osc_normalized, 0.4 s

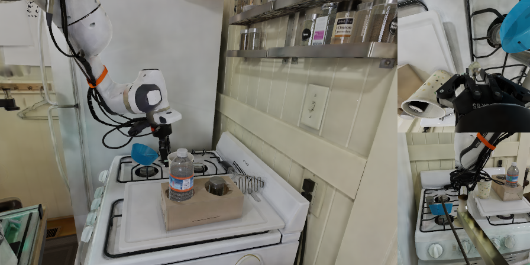R 522 183 103, 16 -6 -98, 39 92 1, 37. Camera 258 -543 492, 45 83 -32, 89 -46 6

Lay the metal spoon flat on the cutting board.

[0.003, 0.002, 0.006, 0.000, 0.000, 0.000, 0.99]
